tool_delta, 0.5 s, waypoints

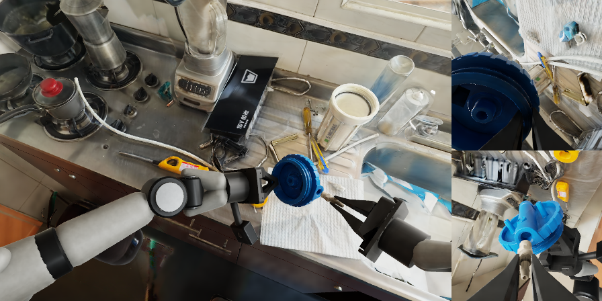R 202 475 148, -57 46 68, -58 36 -73, 11. L 96 539 215, 80 52 31, -59 75 28, 8. Camera 706, -1 88 48, 100 1 0

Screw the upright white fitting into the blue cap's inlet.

R502501511500500500489 L500500500500500500492
